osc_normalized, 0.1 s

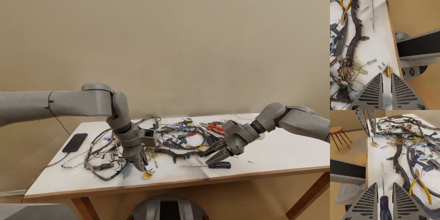R 199 -183 62, 1 69 -73, 100 -8 -6, 41. L 149 110 66, 10 -20 -97, -99 5 -11, 23. Base. Camera -238 24 575, 87 -1 -50, -1 -100 0

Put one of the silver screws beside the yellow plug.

[0.010, -0.102, 0.003, -0.118, 0.085, -0.057, 0.63, -0.009, 0.021, 0.056, 0.000, 0.000, 0.000, 0.58, 0.000, 0.000, 0.000]
